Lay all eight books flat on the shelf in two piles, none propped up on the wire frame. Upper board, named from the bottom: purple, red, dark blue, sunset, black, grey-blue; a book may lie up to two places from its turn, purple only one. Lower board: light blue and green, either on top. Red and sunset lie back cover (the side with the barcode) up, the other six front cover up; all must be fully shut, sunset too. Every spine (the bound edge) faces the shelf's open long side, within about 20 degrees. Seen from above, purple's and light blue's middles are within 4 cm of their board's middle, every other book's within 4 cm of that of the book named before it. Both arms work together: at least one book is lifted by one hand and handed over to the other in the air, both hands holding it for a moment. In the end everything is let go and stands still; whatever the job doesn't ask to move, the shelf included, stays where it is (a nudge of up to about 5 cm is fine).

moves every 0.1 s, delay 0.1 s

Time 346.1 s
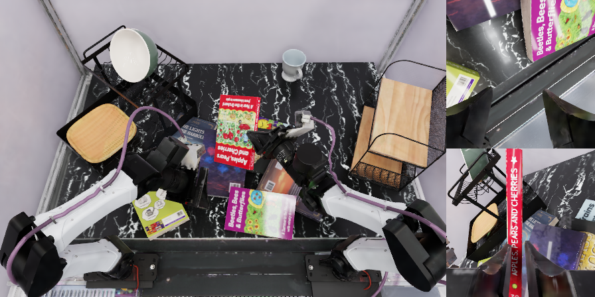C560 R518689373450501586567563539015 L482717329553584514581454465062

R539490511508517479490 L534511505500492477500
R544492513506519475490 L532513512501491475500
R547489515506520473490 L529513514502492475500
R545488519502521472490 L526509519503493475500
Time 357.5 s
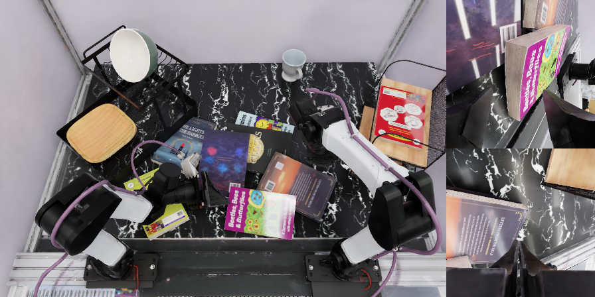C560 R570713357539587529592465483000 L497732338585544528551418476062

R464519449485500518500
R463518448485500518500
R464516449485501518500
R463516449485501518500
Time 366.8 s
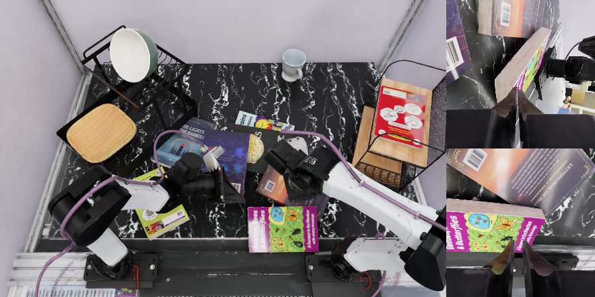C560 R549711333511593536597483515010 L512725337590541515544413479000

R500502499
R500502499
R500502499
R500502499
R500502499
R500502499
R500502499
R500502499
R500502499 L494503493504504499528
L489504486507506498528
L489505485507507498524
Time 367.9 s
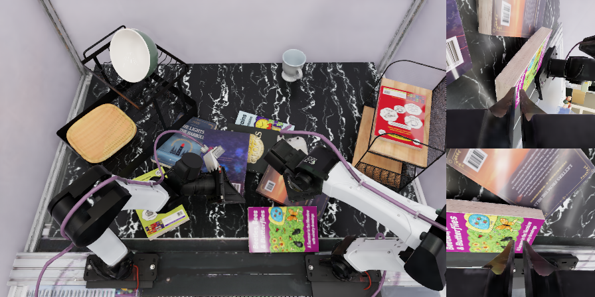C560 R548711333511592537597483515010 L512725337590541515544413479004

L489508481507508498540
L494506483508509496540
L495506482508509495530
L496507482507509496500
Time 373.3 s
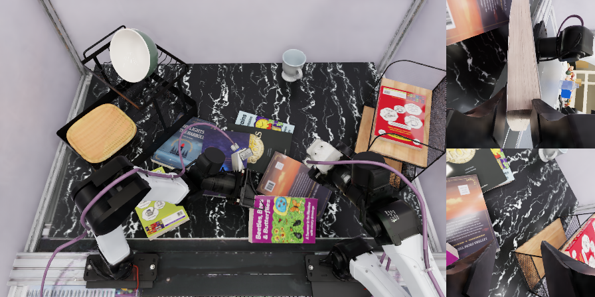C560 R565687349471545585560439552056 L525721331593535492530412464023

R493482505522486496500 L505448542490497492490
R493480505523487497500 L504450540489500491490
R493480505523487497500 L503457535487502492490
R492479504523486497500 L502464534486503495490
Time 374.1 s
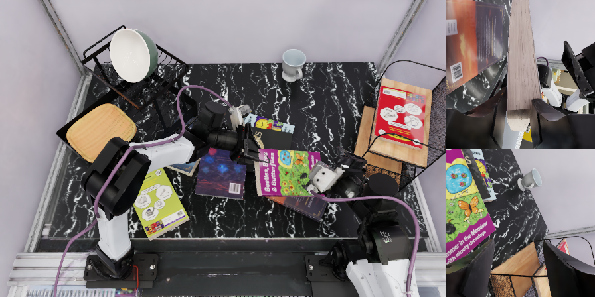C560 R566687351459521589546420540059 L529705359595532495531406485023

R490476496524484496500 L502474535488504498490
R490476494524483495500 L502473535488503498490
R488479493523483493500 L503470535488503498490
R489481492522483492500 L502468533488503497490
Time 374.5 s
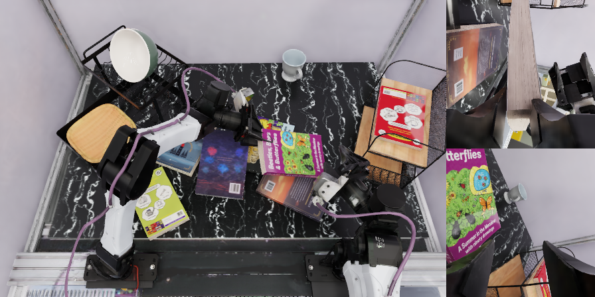C560 R567686351452507588540413529059 L532703373594534494533406495023

R485483494520484492500 L505461524487505496490
R484483497517485492500 L506457514485507494490
R484485499515488493500 L506456505485509493490
R487485500512490493500 L505457500486510493490
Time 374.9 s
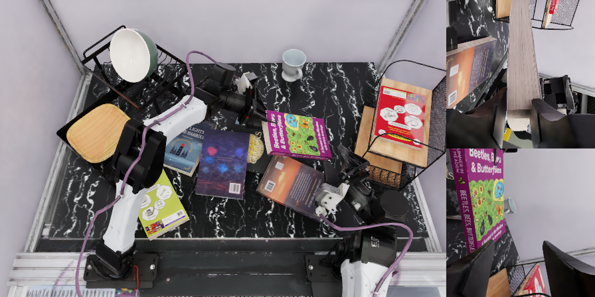C560 R565684350443499582532408521059 L536697384594534492534406503023

R491489500509493495500 L500464495489509493490
R494491500506495497500 L499466491490509494490
R495492499505497498500 L497468488490509494490
R496494499503498499500 L499466489492509493490
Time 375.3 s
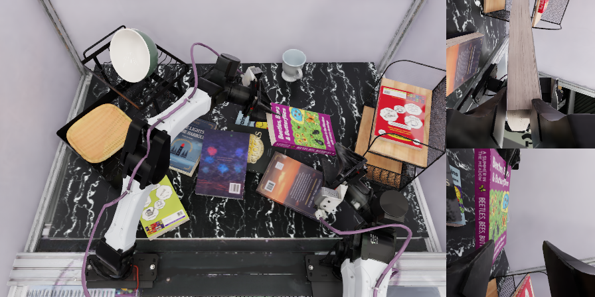C560 R563683351439496579527405516059 L538693386594532486533406510023

R497496499 L499466489493509492490
R497496499 L499466488493509492490
R498496499 L498467489494509492490
R498497499 L499467489494509492490
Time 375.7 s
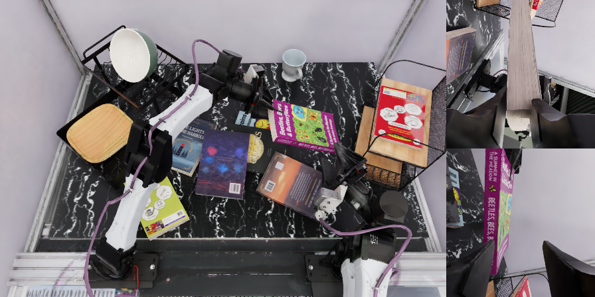C560 R563682351438495578527405515059 L539690386594530483532407514023

R499498500 L498468488495509493490
L497471488495508493490
L496474487496508493490
L496476487497507494490
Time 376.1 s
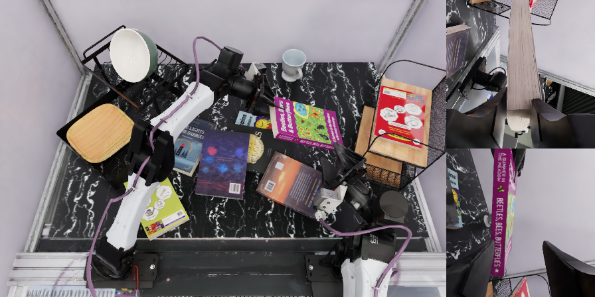C560 R562682351438494578526405514059 L540687387594528481532407516023

L496477487497507494490
L496477487498507494490
L496477488498507494490
L496479490499506494490
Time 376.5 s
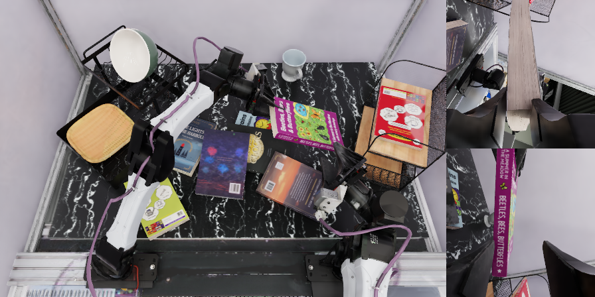C560 R563682351438495578526405515059 L540686386594527479531407518023

L497481492500504495490
L498487495501503497490
L498490498502501498490
L499491499503500498490
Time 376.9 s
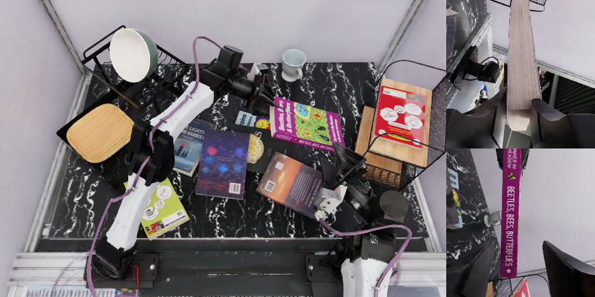C560 R563682351438495578526405515059 L539683384594523474528406519023

L499494500
L499496500
L499497500
L499497500
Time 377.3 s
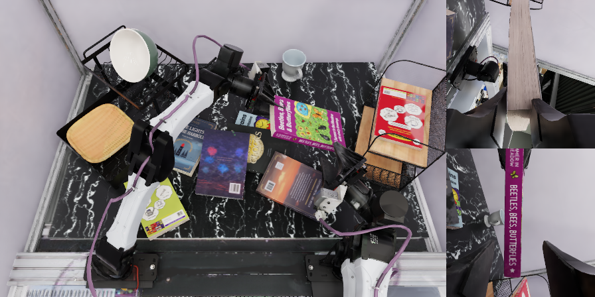C560 R563682351438495578527405515059 L539682384594522474527405518023

hold
hold
L500505501
L500506501
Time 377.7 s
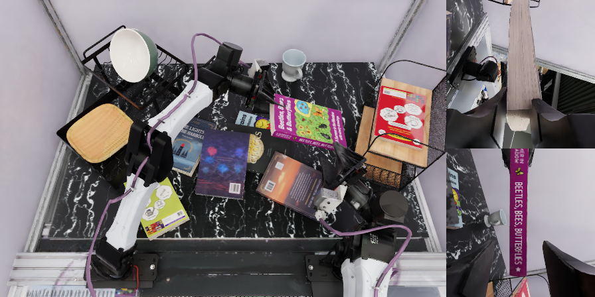C560 R563682351438495578527405515059 L539680383594521474526405516023

L500505501
L500502502
hold
hold
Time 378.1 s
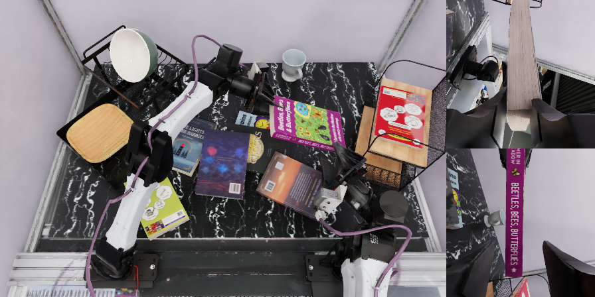C560 R562681351438494578526405514059 L539682383594522474527405518023

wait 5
R495501503 L501500501
R491501505500501499500 L501501501
R487501508
R492500512500506499500
R497500515500509499500
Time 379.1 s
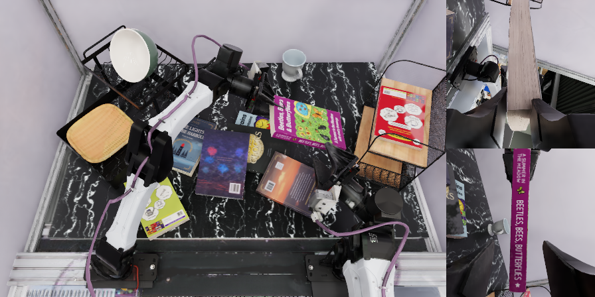C560 R557682351433495574525405517059 L539682383594522474527405518023

R500498516501510499500
R503495517503510499500
R504492517505509499500
R503489516506508499500
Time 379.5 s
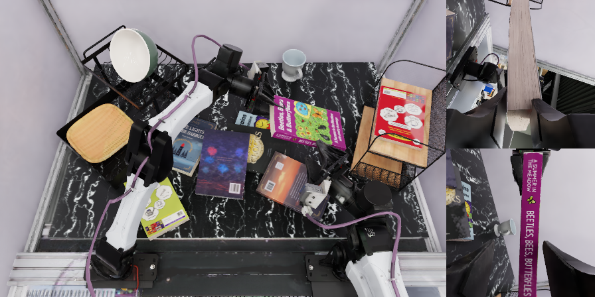C560 R553685354434499575525406521059 L539682383594522474527405517023

R501487515507506500500
R499486514507505500500
R499485513507505500500
R498484513507505500500
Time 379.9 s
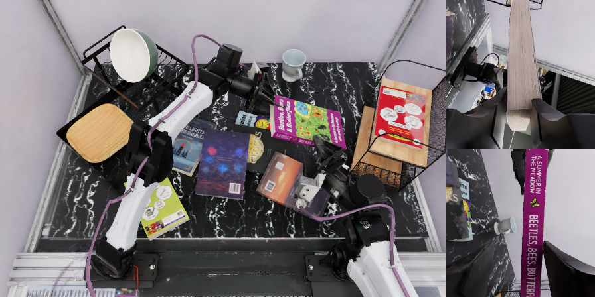C560 R552686358436500577525406522059 L539682383594522475527405517023

R497484513507504500500
R500484510507504501500
R503485506507504501500
R504484502508504501487
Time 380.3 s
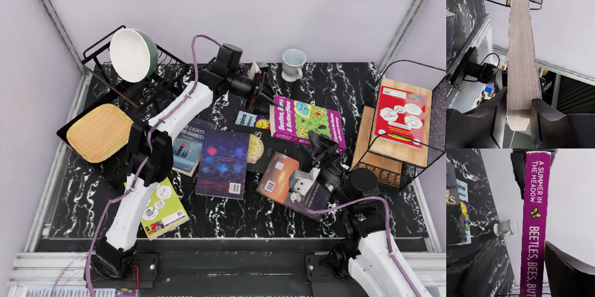C560 R550686362437501577525406522059 L539682383594522475527405517023

R504485501507503501487
R503487500506503501490
R503489500505502500500
R503491500504502500500
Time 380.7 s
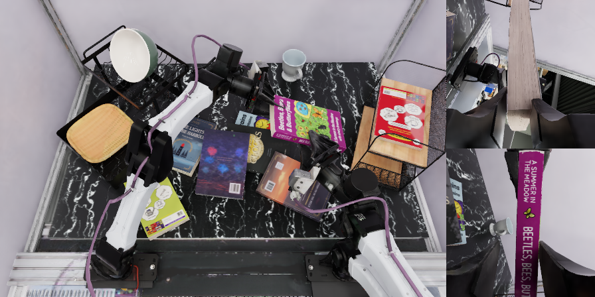C560 R550684362438499578526405519046 L539682383594522475527405517023

R502494500503501500500
R502494500503501500460
R502494499503501500460
R501496500502500500467
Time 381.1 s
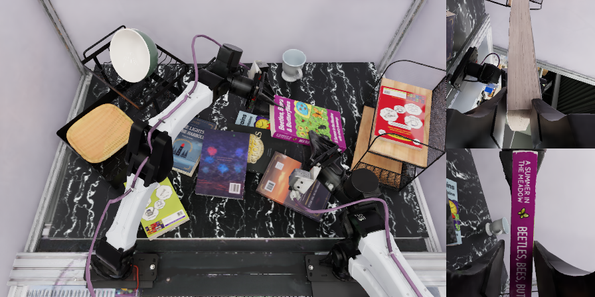C560 R551682362439496579526405516029 L539682383594522475527405517023

R500500499500500500478
R500500499500500500478
R500500499500500500478
L500501500499500501540
L500501500499500501540
L500501500499500501537
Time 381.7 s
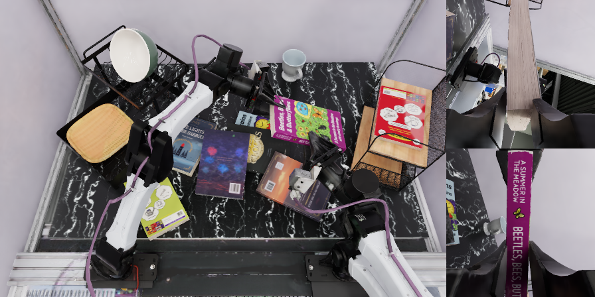C560 R551683362439497580526405516024 L539681383594522474527405517042

R500494500 L500504501
R499490499505499501490 L500506501
R499490500505499501490 L500506501
R499490500505499501490 L500506501
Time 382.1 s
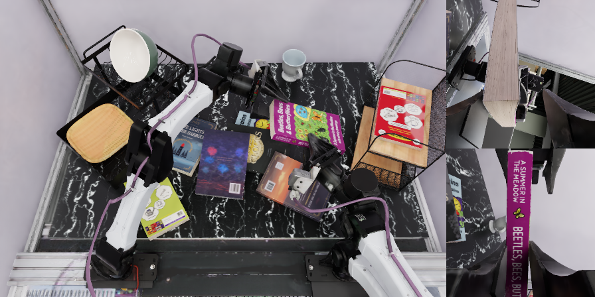C560 R551684362440500580525405519024 L539680383594521474526405518062

R499491499504499501490 L500506502
R499494499503499500490 L500506502
R499497499 L486502504
R499499499 L472499506
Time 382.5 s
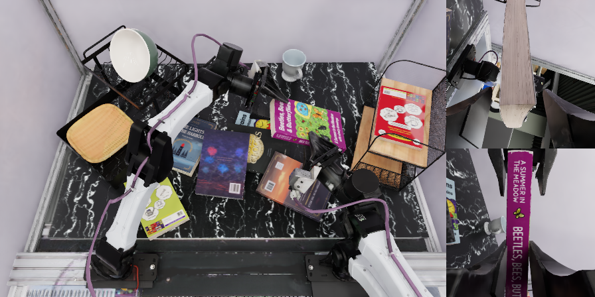C560 R551682362440496580526405515024 L539680383594522473527405518062

L470498506
L460493507
L459490504
L461491499
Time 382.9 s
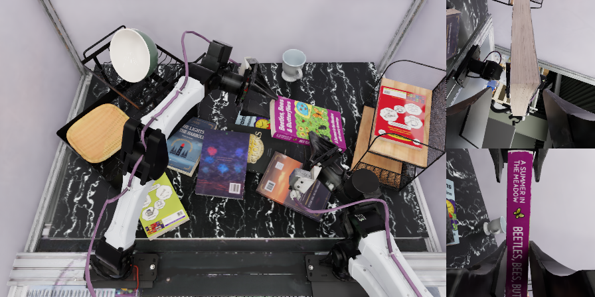C560 R551682362440496580526405515024 L532681386594523476528405517062

L467491497499503499500
L472489496499503499500
L477488495500503498500
L480493495498503498500
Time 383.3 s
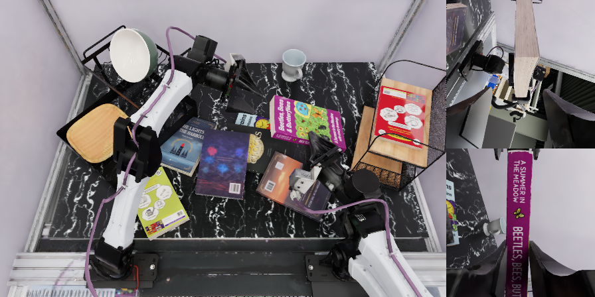C560 R551682362439496579526405515024 L522678387594524477528405516062

L483500496496502499500
L485500498496502499500
L486499499497502499500
L487498500498502498500
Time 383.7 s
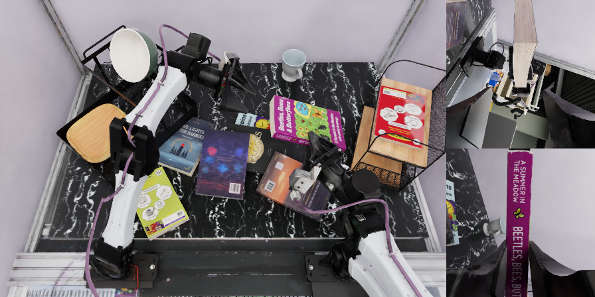C560 R551682362439496579526405515024 L517676387594525476529405515062

L488505501496502499500
L490514503493501500500
L494517503492501500500
L496517503492501500500
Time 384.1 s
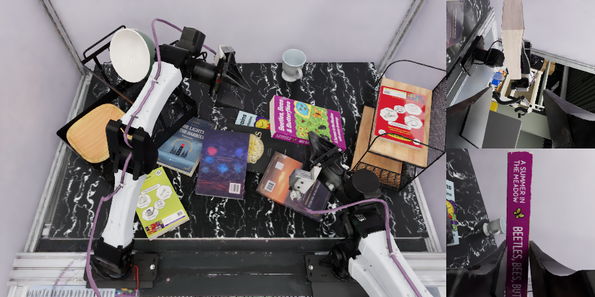C560 R551682362439496579526405515024 L514672386594524476527404511062

L498517503492501500500
L498517503492501500500
L499516503492501500500
L499516503492501500500
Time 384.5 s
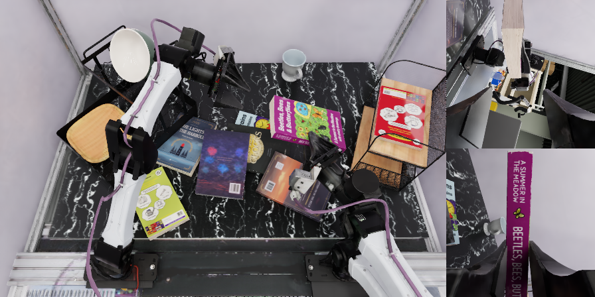C560 R551682362439496579526405515024 L514672386594524476527404511062

L499516504493501500500
L499514503494501500500
L499509502496500500500
hold
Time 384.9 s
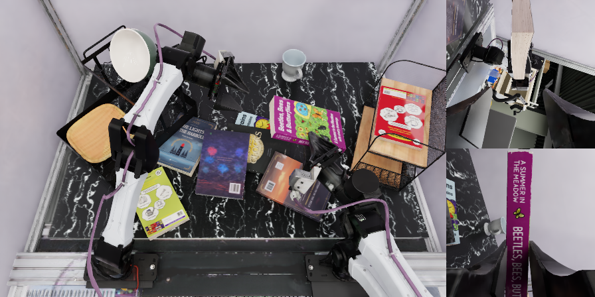C560 R551682362439496579526405515024 L514676387594523474528405517062

L500496499
L500490499503500499500
L500489499504500499500
L500489499504500499500
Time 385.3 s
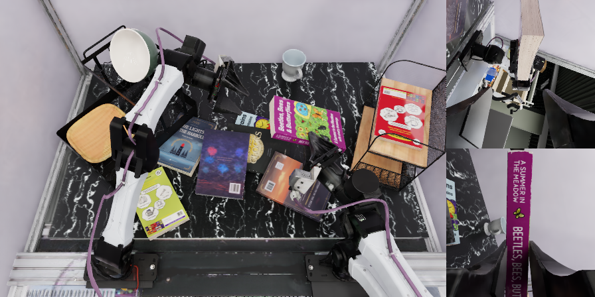C560 R551682362439496579526405515024 L514679387594523473528406520062

L500491499503500499500
L500493498
L500495498
L500495498
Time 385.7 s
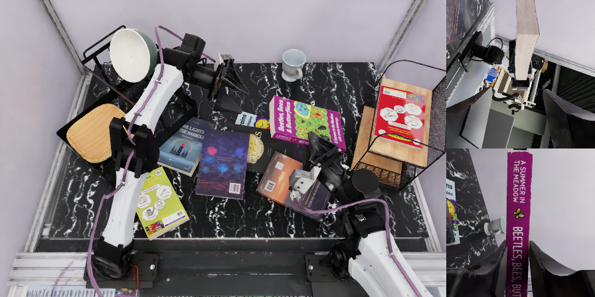C560 R551682362439496579526405515024 L514677387594523474528406518062

L500495498
R507496512498506500490 L502504495505500505500
R513492523496512500490 L504513491508499511500
R519487535495518499490 L503523486511500517495
R526483544494524499490 L502533484513500522495
R524486534496521499490 L502533485511500520500
R525488533496522499490 L498540485510501523488
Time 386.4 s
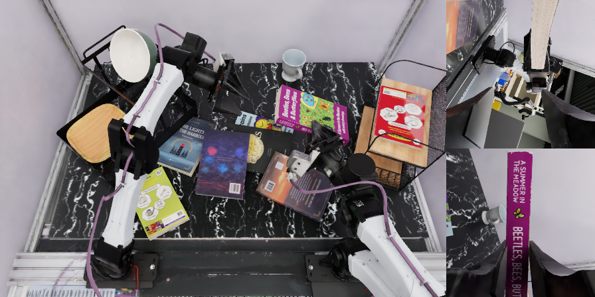C560 R554680370448502585526405518024 L514679385592531476535407511058

R526485533497523498490 L493545486511501526488
R520486528498519499490 L492539491509501522491
R523488529497521498490 L488543490509502524484
R526489529497523498490 L486545491510503526485
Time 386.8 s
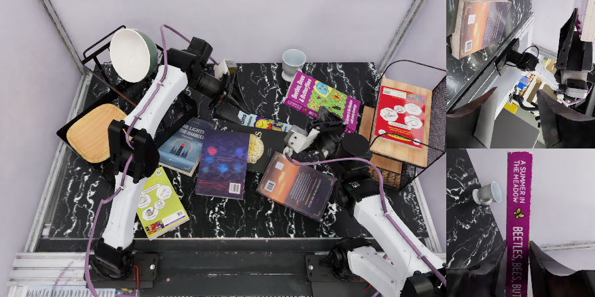C560 R560679380465508593528406518024 L514686381585549479550413501047

R530487533496527497490 L483554492511504530473
R533485534496529497490 L482560493512505532484
R537484527496531498490 L480562493512507532479
R539484521496531499490 L478563494511508533490
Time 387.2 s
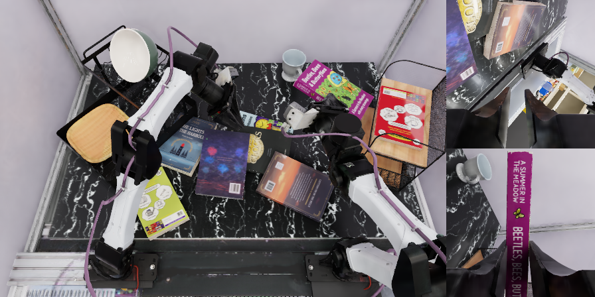C560 R568676391488514598528405517024 L511698379571568483568427490015

R540484514496532499490 L473557497512508533487
R540485509496532500490 L468554500512508533500
R540488503496532500490 L460551504510507535500
R539491499495533500490 L453545507509506536500
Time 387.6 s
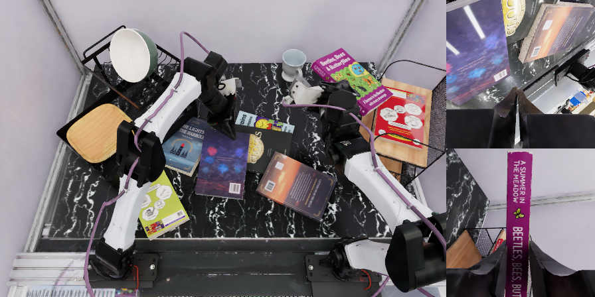C560 R576671397512516598529405512024 L507708379554583487580444478000

R537495494495533499490 L446537511509504536500
R535499492494533499490 L442534514508504536500
R526502490495525499490 L453530511505503530500
R524504489495526498490 L456534512504502527500
